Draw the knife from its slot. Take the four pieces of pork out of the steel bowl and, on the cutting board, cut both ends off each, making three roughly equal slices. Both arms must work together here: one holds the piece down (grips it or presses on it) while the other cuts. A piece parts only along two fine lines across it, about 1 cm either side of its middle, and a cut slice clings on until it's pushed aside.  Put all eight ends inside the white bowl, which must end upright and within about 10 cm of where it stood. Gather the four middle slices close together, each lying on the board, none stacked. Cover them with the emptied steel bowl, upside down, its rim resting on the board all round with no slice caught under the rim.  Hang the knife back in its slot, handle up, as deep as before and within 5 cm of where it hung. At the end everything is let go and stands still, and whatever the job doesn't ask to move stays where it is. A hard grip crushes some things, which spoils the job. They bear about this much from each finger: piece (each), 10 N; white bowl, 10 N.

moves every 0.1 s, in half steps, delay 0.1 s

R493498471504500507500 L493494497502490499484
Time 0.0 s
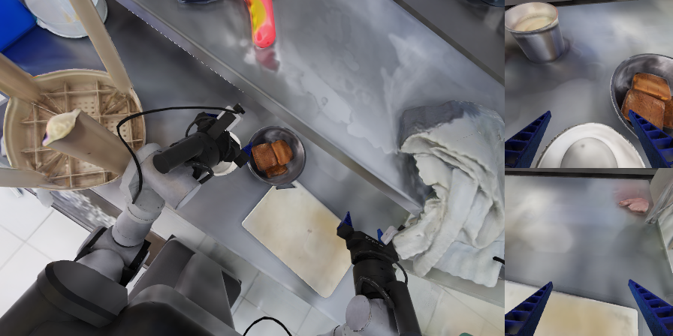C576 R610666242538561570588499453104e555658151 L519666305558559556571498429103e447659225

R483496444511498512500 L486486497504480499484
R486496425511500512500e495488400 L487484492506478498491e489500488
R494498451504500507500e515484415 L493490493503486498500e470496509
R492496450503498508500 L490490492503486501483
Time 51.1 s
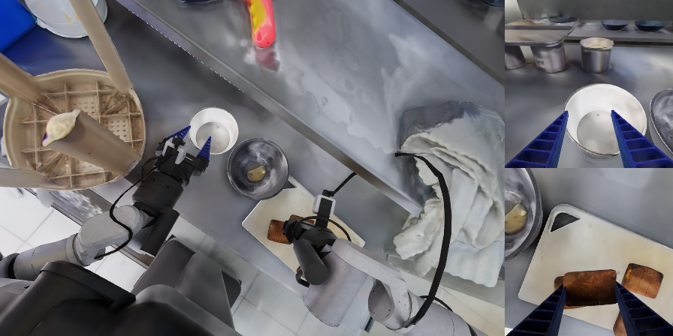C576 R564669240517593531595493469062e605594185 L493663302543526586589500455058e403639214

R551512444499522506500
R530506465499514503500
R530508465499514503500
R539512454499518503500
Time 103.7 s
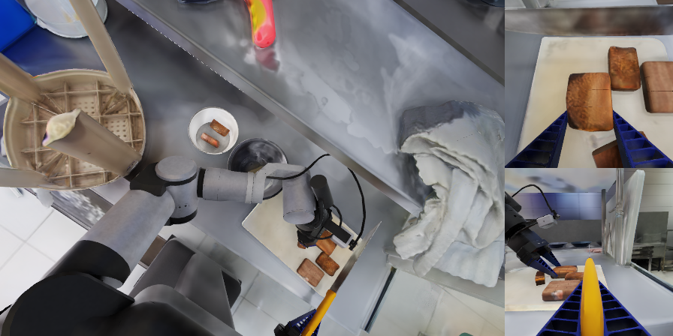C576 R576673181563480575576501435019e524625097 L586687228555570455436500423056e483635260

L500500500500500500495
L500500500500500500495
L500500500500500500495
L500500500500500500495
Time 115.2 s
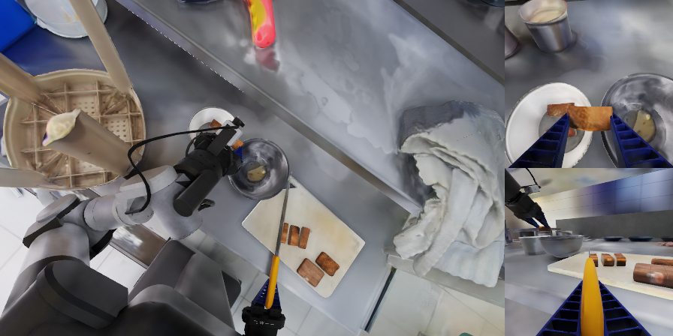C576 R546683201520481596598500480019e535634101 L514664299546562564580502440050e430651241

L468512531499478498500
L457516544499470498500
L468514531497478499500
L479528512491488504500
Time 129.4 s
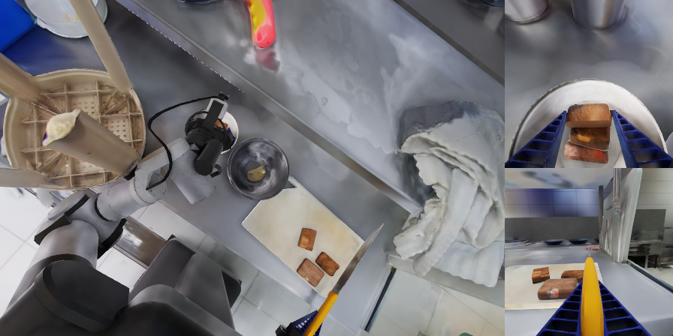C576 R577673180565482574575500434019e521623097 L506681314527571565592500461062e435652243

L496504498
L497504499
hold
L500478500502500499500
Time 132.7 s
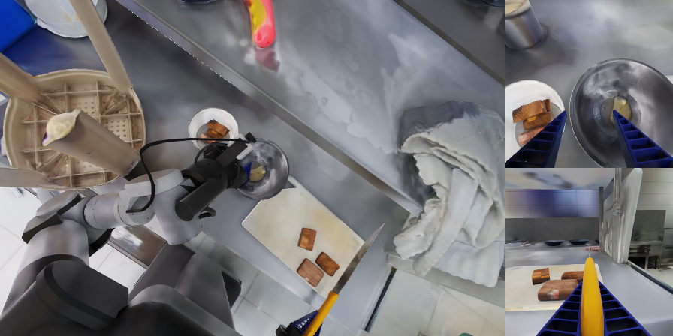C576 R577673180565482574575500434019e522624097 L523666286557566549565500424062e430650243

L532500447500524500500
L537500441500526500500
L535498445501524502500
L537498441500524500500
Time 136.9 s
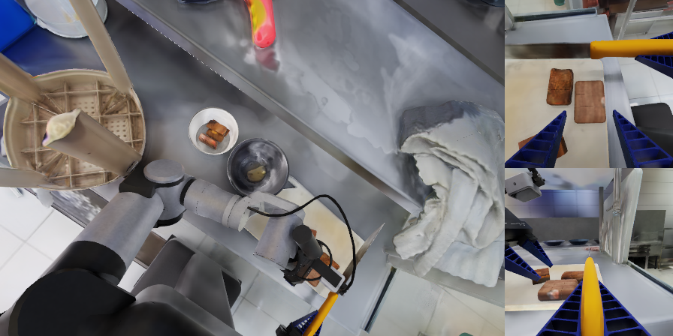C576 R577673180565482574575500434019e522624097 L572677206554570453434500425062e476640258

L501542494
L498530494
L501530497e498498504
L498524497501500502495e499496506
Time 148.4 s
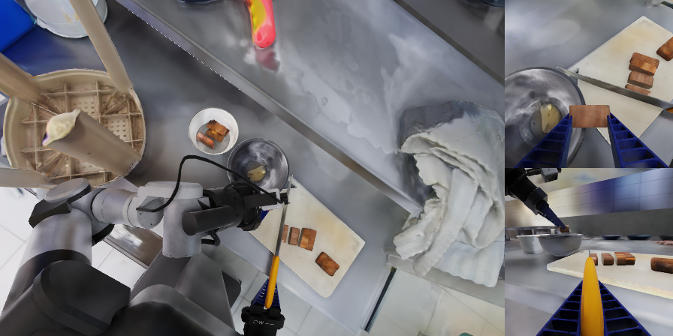C576 R546683201521483596598500478019e535634100 L539666256573567513517501401043e433648249

L479492562502472499500
L483496553500476500500
L479500551500476500500
L471500561502472499500
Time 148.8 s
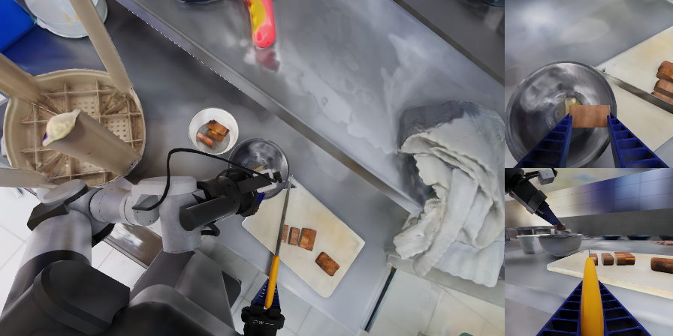C576 R546683201521483596598500478019e535634100 L535664268570566526534502406043e432649248

L475502548499478498500
L473504545499476498500e495510479
L465502555501470497500e498512475
L471504539499478498500
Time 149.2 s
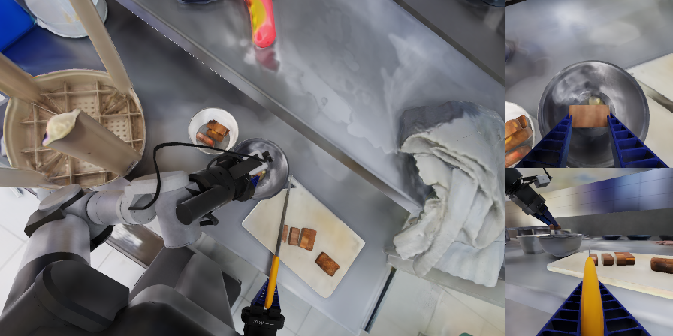C576 R546683201521483596598500478019e535634100 L529664279565565540551502414043e431650245

L468502539500476500500
L460500551502468499500
L470500537501478497500
L467502537501478497500
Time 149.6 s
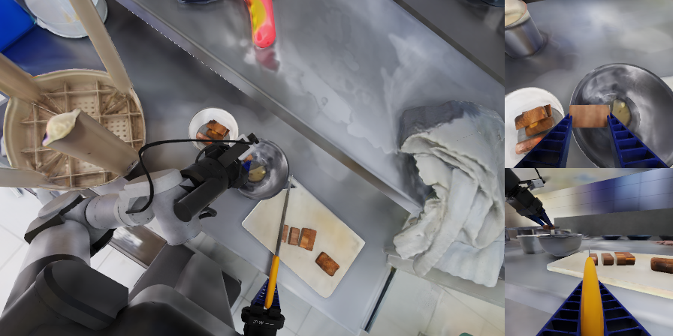C576 R546683201521483596598500478019e535634100 L522664289557564552566502425043e431651242

L458502548501470497500
L469504533500478500500
L468506534500478500500
L457508546501470497500
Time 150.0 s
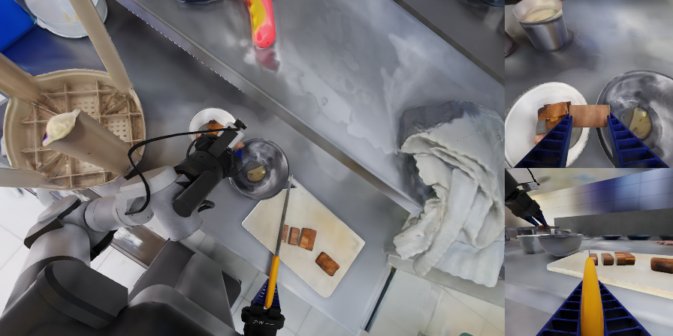C576 R546683201521483596598500478019e535634100 L516664297548562562578501437043e430652240

L468508534499478498500
L468514531497478499500
L458518545499470498500
L468514534500478500500
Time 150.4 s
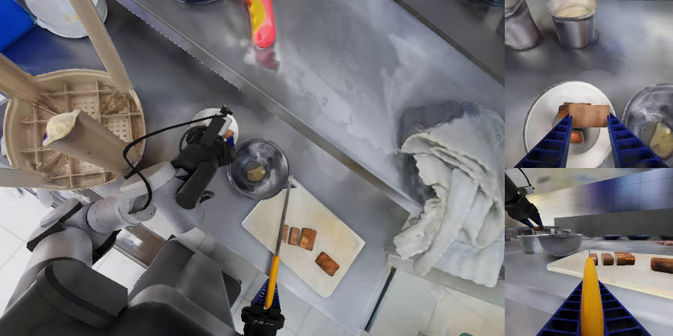C576 R546683201521483596598500478019e535634100 L508665305537562570588500453043e431653239

L485538517491490504500
L490564514481492508500
L492544510487494506500
L496538501494498502500
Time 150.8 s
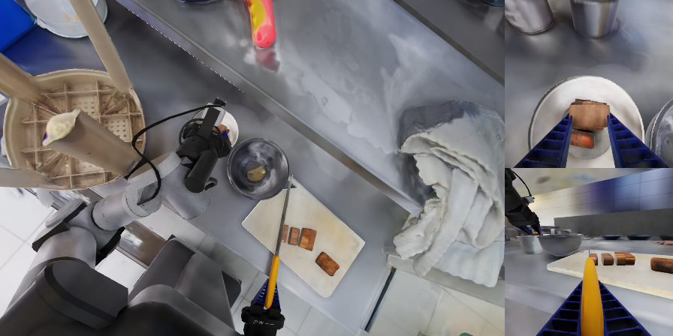C576 R546683201521483596598500478019e535634100 L504673309529567568592500461043e433653238

L499550496
L496542493497498502514
L497516495497500502513
L501504497498500501508
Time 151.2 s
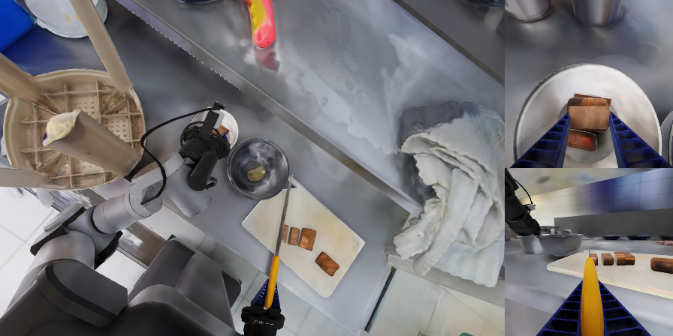C576 R546683201521483596598500478019e535634100 L504680309528569567592500461051e432654236

hold
hold
hold
L501474502502500499500
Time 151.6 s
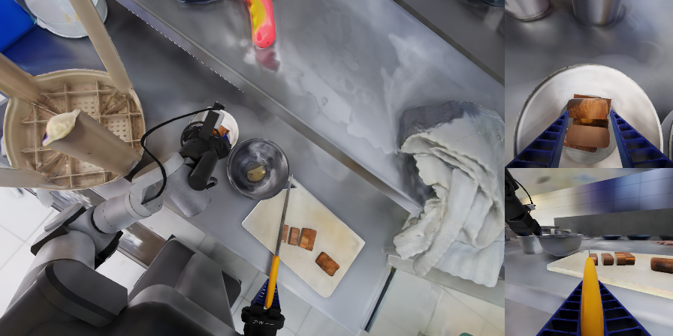C576 R546683201521483596598500478019e535634100 L504680309528569567592500462056e433654236

L502444503505500497500
L503424505514500493500
L498426501519500492500
L498458497512500497500
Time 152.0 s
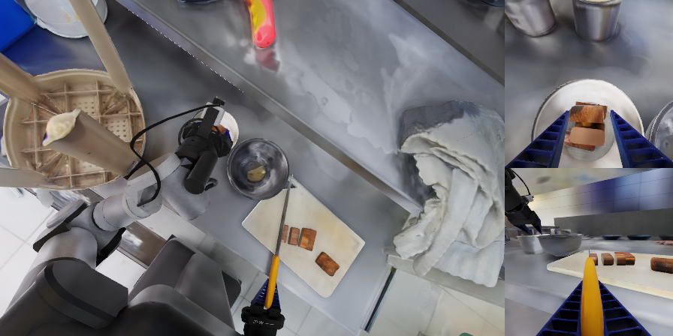C576 R546683201521483596598500478019e535634100 L504669309530564571592500462056e434654238

L499488498e503504491
Le504504492
hold
hold
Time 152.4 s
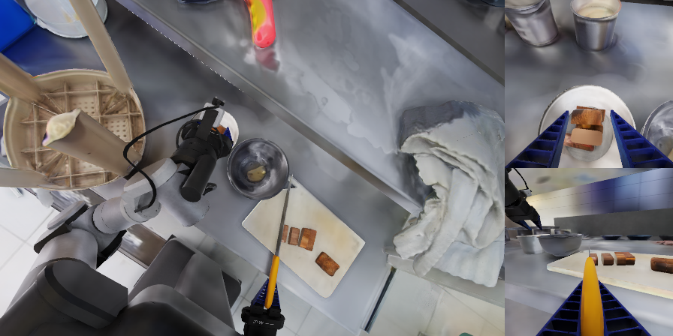C576 R546683201521483596598500478019e535634100 L504666309530561573592500461056e434654237

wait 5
L518500476498512501500
L538500453499524503500
L543498446499526503500
L544498444499526503500
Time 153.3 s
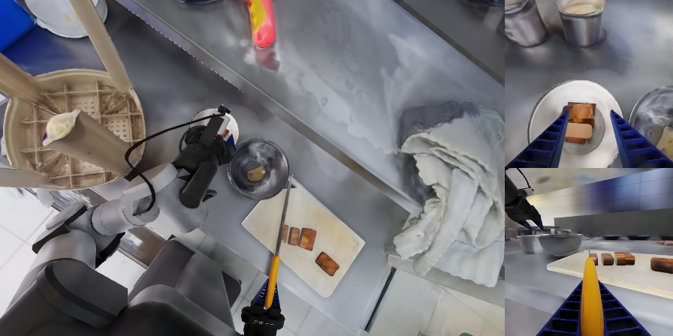C576 R546683201521483596598500478019e535634100 L509666303536562569588501453056e433654237

L546496443501528504500
L542496448499526503500
L541496450499526503500
L545496445499528503500
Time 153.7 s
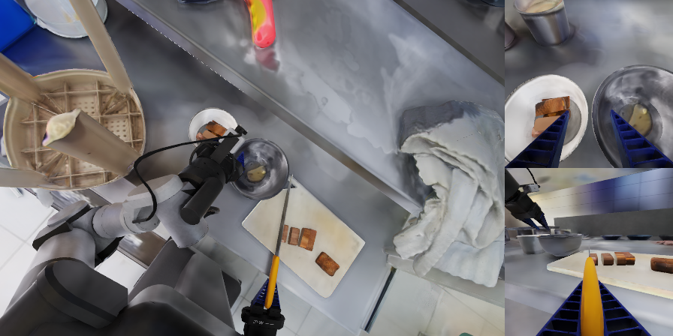C576 R546683201521483596598500478019e535634100 L517666292547564561578503437056e433654237

L541496450499524503500
L541496450499524503505
L548498446499528503505
L544498451499526503500
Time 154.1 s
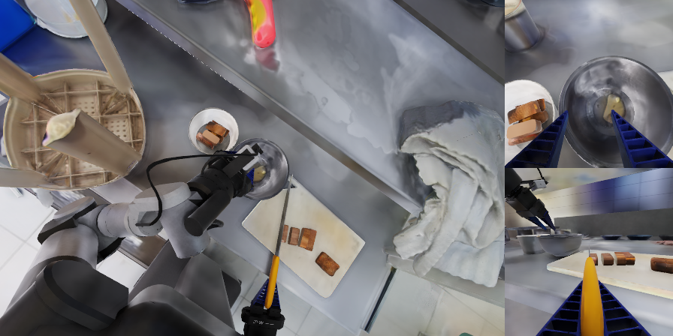C576 R546683201521483596598500478019e535634100 L526666282556566551565504424059e436654240

L544498451499524503500
L548500446498526504500
L546502447498526504500
L545502448499526503500
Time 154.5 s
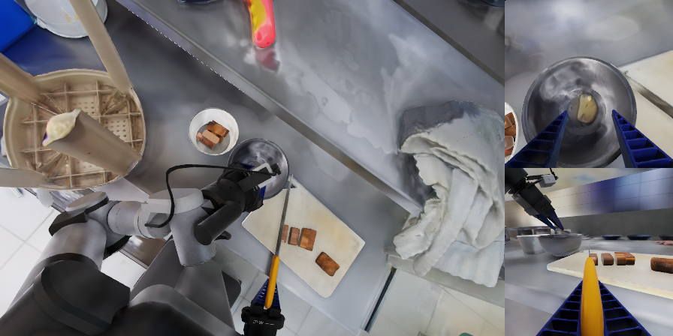C576 R546683201521483596598500478019e535634100 L535666271562568540550505413060e441653242

L547504444498528504500
L546502450498526504500
L544502451498524504505
L547504444498528504505
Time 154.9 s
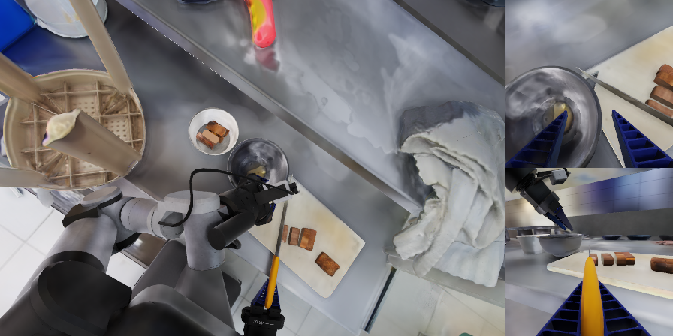C576 R546683201521483596598500478019e535634100 L543667261566570527533505406061e447653245

L538504453497524502500
L538506453497524502500e525486526
L542508445498530504500e531484532
L532506459499524503500
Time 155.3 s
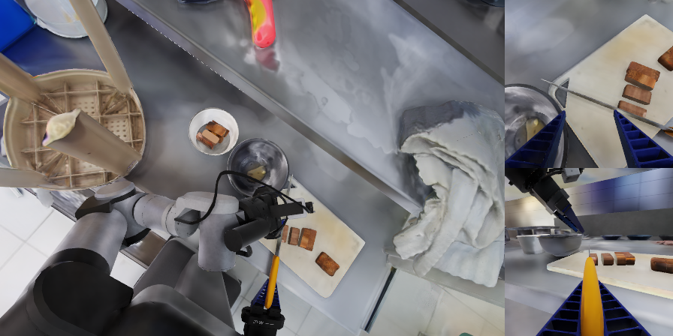C576 R546683201521483596598500478019e535634100 L551669250568572512514503401064e453652248

L532510459498524504500
L536514449498526504500
L533512453498522504500
L525512462498518504500e525484519
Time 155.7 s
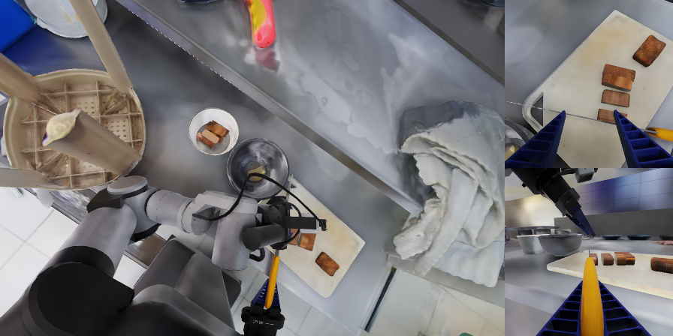C576 R546683201521483596598500478019e535634100 L558671240567574499496501400064e459650251

L521510471499516503500e520482523
L514510478502512503500
L511508481499510503500
L512504482498508501500
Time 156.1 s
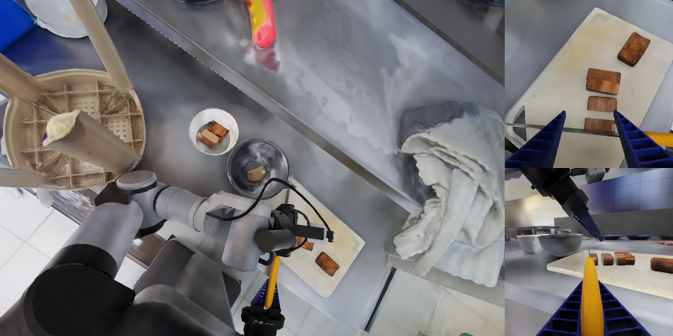C576 R546683201521483596598500478019e535634100 L562674234565576492486501401064e463648254

L511504488500506500500
L510502486500506500500e509490513
L507504486500506500500e508488516
L506504491501506502500
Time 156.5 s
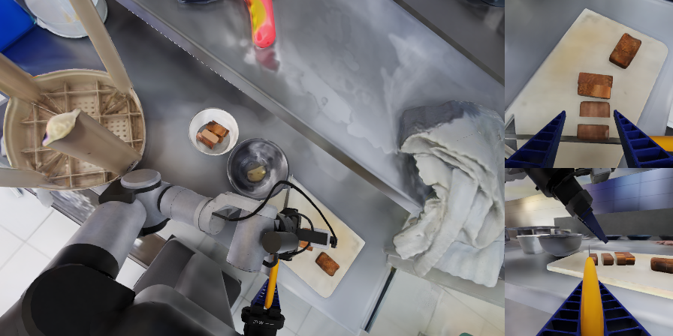C576 R546683201521483596598500478019e535634100 L563674231564576488482500402064e465647254

L506504491
L506500494
L502500496
hold
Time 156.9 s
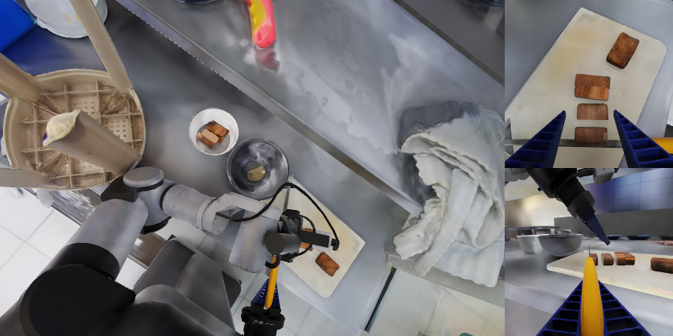C576 R546683201521483596598500478019e535634100 L564675230563577487480500402064e466646255

hold
L507528493500504500500
L514556488
L503546491
L498532494
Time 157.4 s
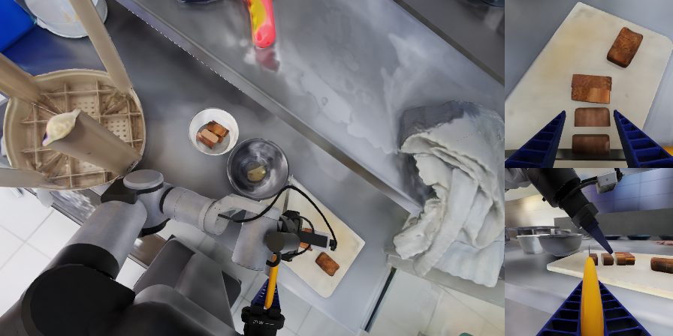C576 R546683201521483596598500478019e535634100 L566681229563577486479500402064e465647254

L502532499
L499528498498502501495
L497512499500502500495e496496508
L498502501500500500495
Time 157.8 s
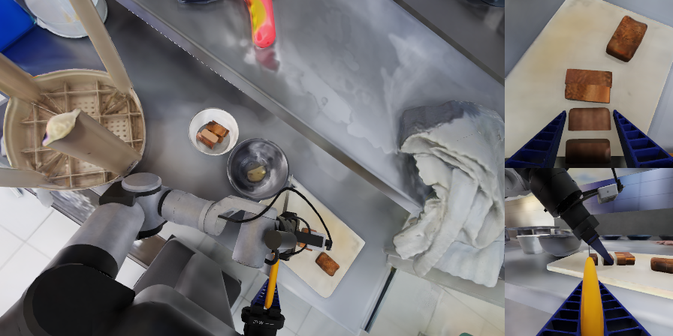C576 R546683201521483596598500478019e535634100 L566687229563576485478500402062e463648252

L500500500500500500495
L502498499500500500495
L500498500500500500495
L500498500500500500495
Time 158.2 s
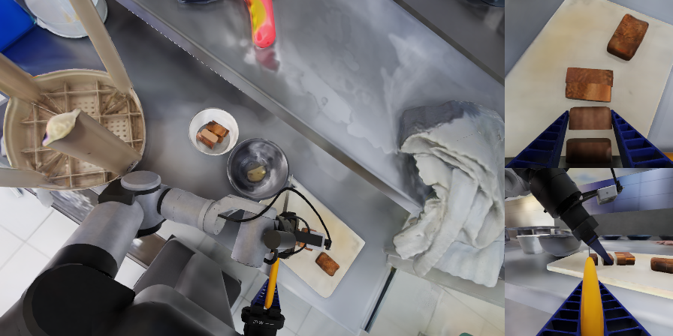C576 R546683201521483596598500478019e535634100 L566687229563576486478500402055e463648253

L500500500500500500495
L500500500500500500495
L500500500500500500495
L500500500500500500495
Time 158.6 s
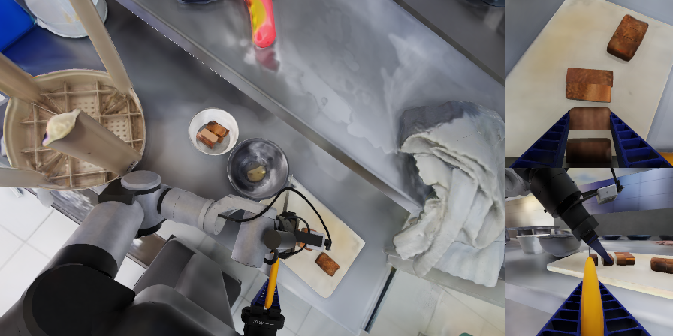C576 R546683201521483596598500478019e535634100 L566687229563576485478500402049e463648253

L500500500500500500495
L500500500500500500495
L500500500500500500495
L500500500500500500508
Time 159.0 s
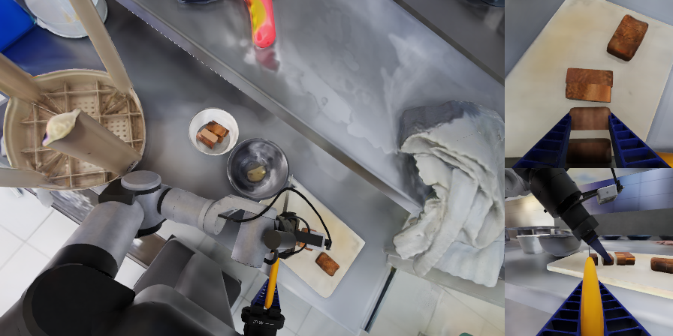C576 R546683201521483596598500478019e535634100 L566687229563576485478500402045e463648253

hold
hold
L500476500
L500454500
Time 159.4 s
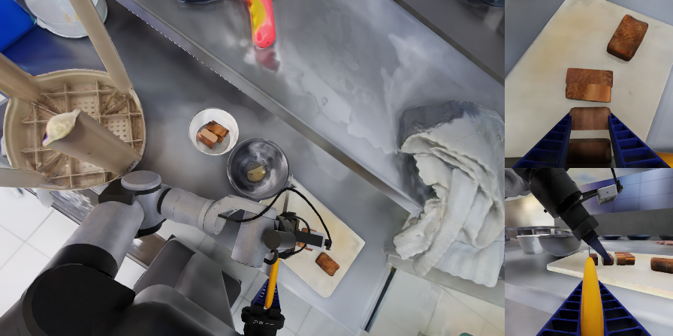C576 R546683201521483596598500478019e535634100 L566686229563577485478499402045e463648254

L503440501
L503440498
L504462499
L504486499
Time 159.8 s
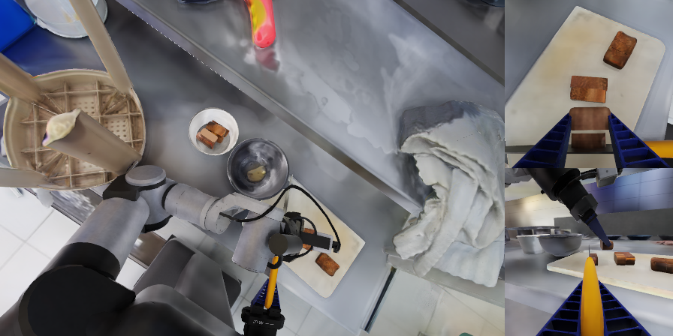C576 R546683201521483596598500478019e535634100 L566676229563577486478500402045e466645256

hold
hold
L496496519498486494500
L491490540499470488500
L481486547498464487500
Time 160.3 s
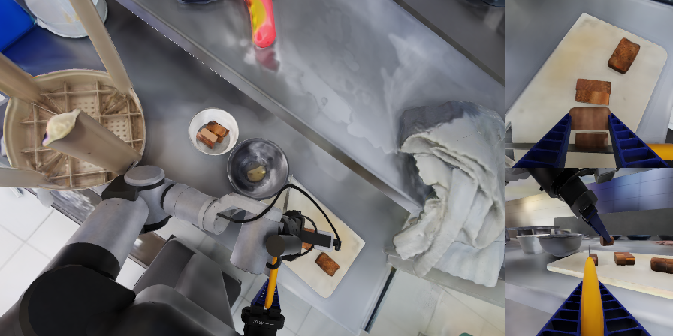C576 R546683201521483596598500478019e535634100 L566674232566574490485500401046e465646255

L476484543498466487500
R519498497500504500490 L466482550499464488500
R537498494500508500490 L459480550500464490500
R543498492500510500490 L453482549499466491500
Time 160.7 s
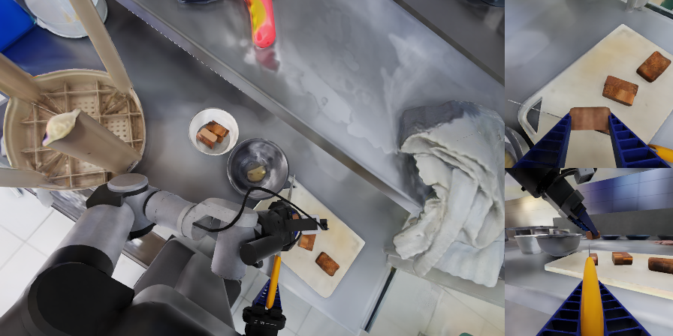C576 R548684201523483596597500477019e535633100 L560671242573568509512500401046e456650252

R539498493500510500490 L450484548500468493500
R528496495500506500490 L463488537501478497500
R525496498500506500490 L464490536501480497500
R528496495500506500490 L457492551501476497500
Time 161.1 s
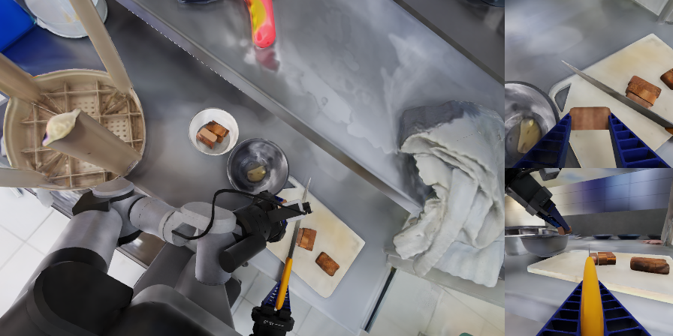C576 R555684199528484595596500471019e536633100 L552667252572565524532499405046e449652248

R530496494500508500490 L451496553499474498500
R518498498 L453496556499476498500
R506498501 L456498559500478500500
L455500562500476500500
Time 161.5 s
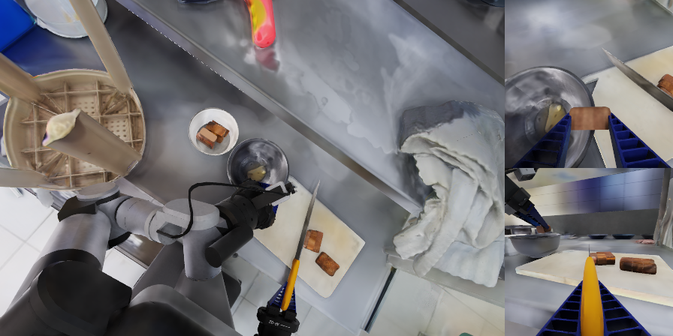C576 R559683198532484594595500468019e536632099 L543666262568564536547499412046e442652247

L473500538500484500500
R498486501 L471502539500486500500
R497474502 L464500554500482500500
R494468502 L456500564499478503500
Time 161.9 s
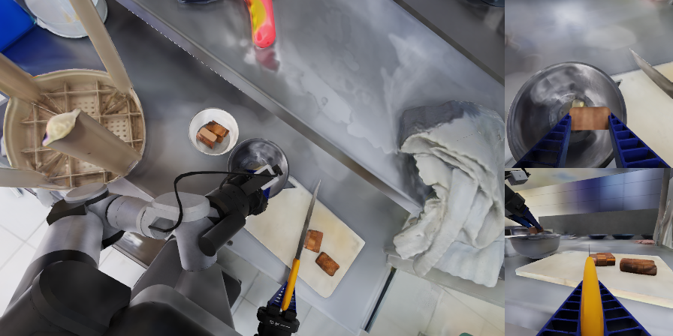C576 R559682199532484593595500468019e535632099 L536666272563564544558498419046e438651247

R496480501 L474500540498486501500
R507478493502504499490 L471500539500484500500
R516472484502510499490 L460500551501480502500
R521468481500512500490 L452498561502476503500
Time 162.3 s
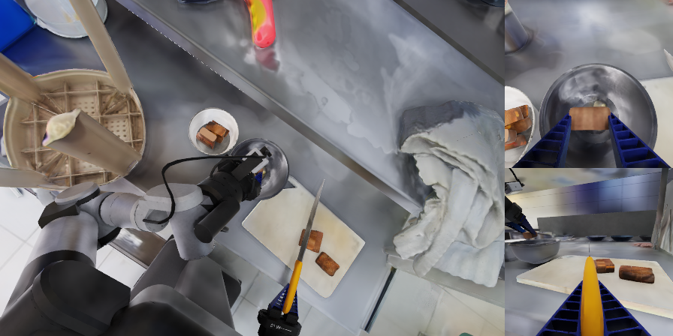C576 R560677198534484593594500465019e534629097 L530665282557564551568498427046e436650247

R513478487500508500490 L469500540501484502500
R523488480502512499490 L467500537502484499500
R535494469502520499490 L455500547503478501500
R540496463500524500490 L446498556503476501500
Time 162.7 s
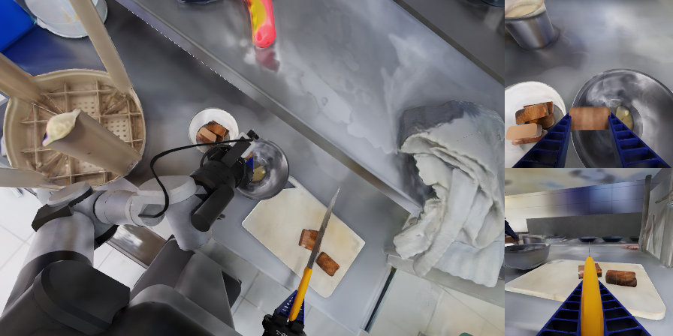C576 R564674194542483589590501457019e531625095 L522665291549563559577499436046e433650247

R524498474500514500490 L463500535501484502500
R525496476500514500490 L462504533500484500500
R534496468500520500490 L450508541502478499500
R541494460502526499490 L439510549504474499500
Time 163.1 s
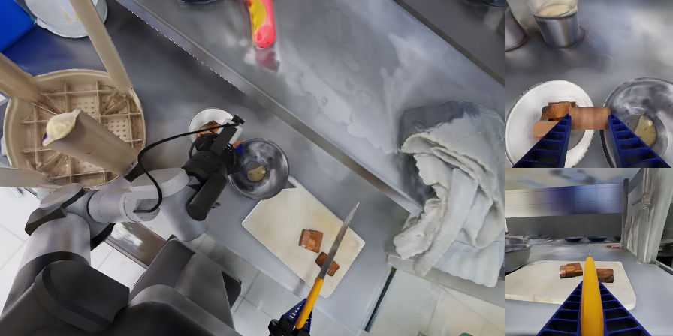C576 R571674188553484583584501446019e527624095 L514665300541563566585500448046e431649246

R525494476501516497490 L463508527502484499500
R530496473499518498490 L470522516492488503500
R546494457500526500490 L464538515487488506500
R539494464502522499490 L467534512491488504500e500506486
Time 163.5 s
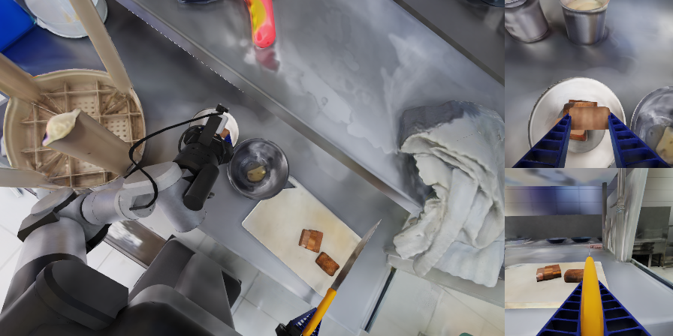C576 R578673181566484574575501434019e523623096 L506668305532564569591500458046e428649244

R514494485501510497490 L479540490492494503500e494510473
R502498496 L486548476491500504500
L489536481493500504500
L496514493498500501514
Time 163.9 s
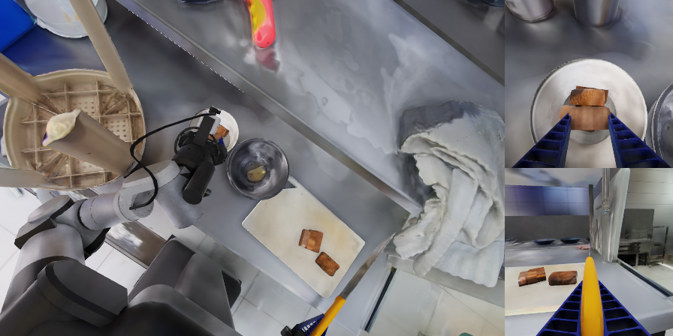C576 R582673177570484569570500429019e520623097 L501676304528569567592500461046e427650240

L499502498500500500511
L499502498500500500505
hold
hold
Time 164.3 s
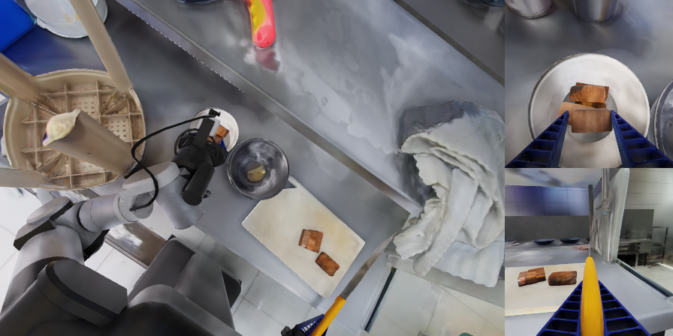C576 R582673177571483569570500428019e520623097 L501677303528569566592500461056e426650240

hold
L504484509502500499500
L507470517503500498500
L509464520506500498500
L505478514
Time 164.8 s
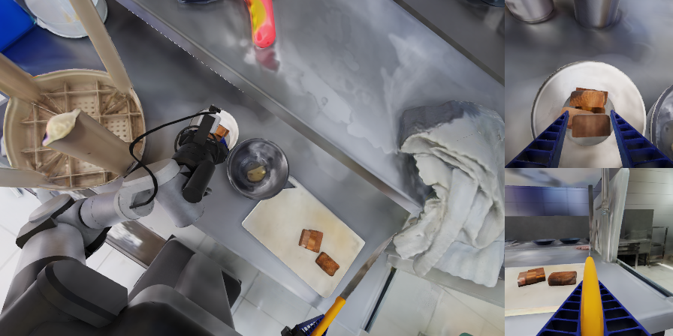C576 R582673177571483569570500428019e520623097 L502674305528568567592499462056e427650241

Re511500495 L504482509506500498500
Re513500494 L500480507506500498500
R496500505 L502482506506500498500
L501486504506500498500
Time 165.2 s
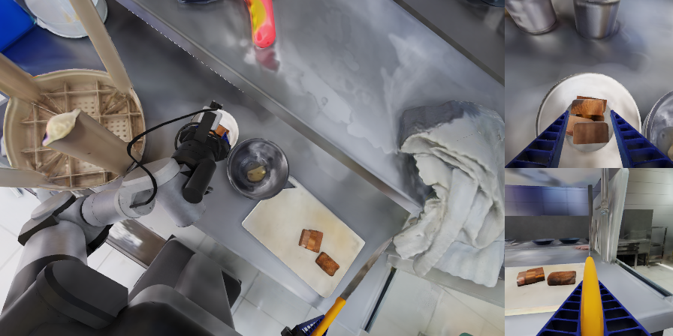C576 R582673177571483569570500428019e521623097 L503670307529565570592500462056e428650242

L503486505
L502486503504500499500
L501486504506500498500
L501488504
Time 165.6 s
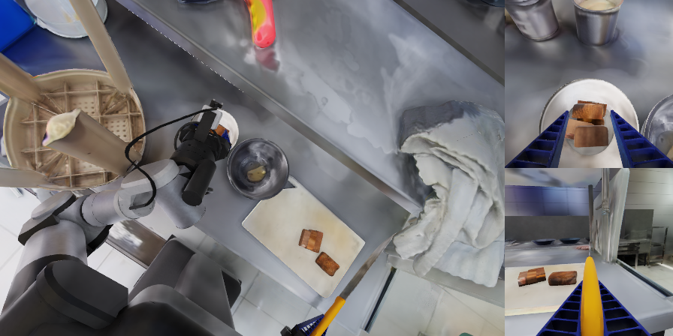C576 R581673177571483569570500428019e521623097 L503667307530563572592500462056e428650243

L499494503
hold
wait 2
L518500476503510501500
L535502452504520502500
